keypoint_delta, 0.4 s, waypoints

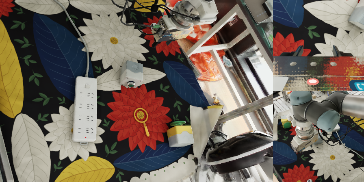R 383 653 564, 1 100 0, -91 1 -42, 65. Camera 760, 36 83 43, 92 -39 0

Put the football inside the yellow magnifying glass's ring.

R522512646496501499505501501
